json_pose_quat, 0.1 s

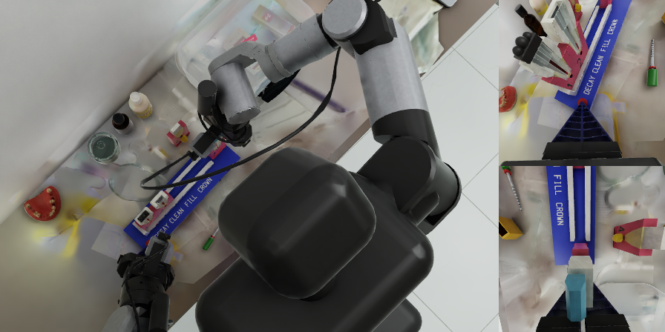R 341 -128 47, -1 19 -98, 100 8 0, 7. L 274 168 28, 51 -44 -74, -83 -46 -30, 0. Camera 55 67 1439, 14 -13 -98, -69 -72 0
{"right": {"position": [0.341, -0.128, 0.047], "rotation": [0.071, -0.673, -0.733, -0.067], "gripper": 0.007}, "left": {"position": [0.274, 0.168, 0.028], "rotation": [0.044, 0.775, -0.518, 0.360], "gripper": 0.000}}

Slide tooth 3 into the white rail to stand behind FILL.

{"right": {"position": [0.340, -0.129, 0.047], "rotation": [0.072, -0.675, -0.731, -0.064], "gripper": 0.005}}
